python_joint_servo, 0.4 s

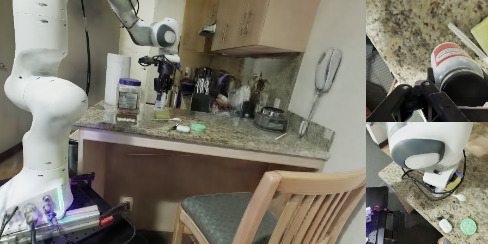R joints 13 -2 -3 -118 0 115 83, 530 97 124, -1 0 -100, 96 27 -1, 51. Camera -219 -652 319, 75 60 -27, 65 -74 16
arm.servo_j([0.227, -0.039, -0.046, -2.057, -0.001, 2.014, 1.452])
arm.gripper.move(0.051)

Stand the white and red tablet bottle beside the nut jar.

arm.servo_j([0.268, -0.118, 0.008, -2.176, -0.004, 2.061, 1.609])
arm.gripper.move(0.010)
